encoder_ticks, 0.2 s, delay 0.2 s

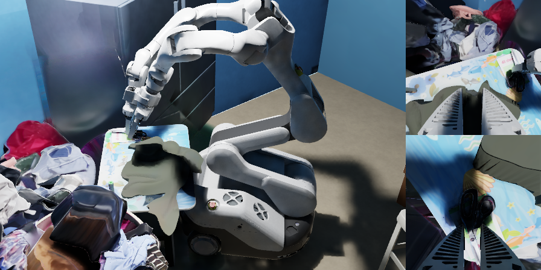R joints 35 -8 -117 -63 -14 16 57, 579 -2 30, 21 -4 -98, 19 98 0, 34. L joints -80 49 154 -129 -144 5 42, 502 196 159, 41 -3 -91, -8 -100 0, 42. Base. Camera -22 1771 1263, 11 -82 -56, -99 -14 0
2449,1957,713,1329,1888,2227,2697,34,1138,2607,3803,586,409,2109,2525,42,0,0,2048

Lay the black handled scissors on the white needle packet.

2448,1960,712,1333,1888,2227,2695,31,1138,2607,3803,586,409,2109,2525,42,0,0,2048
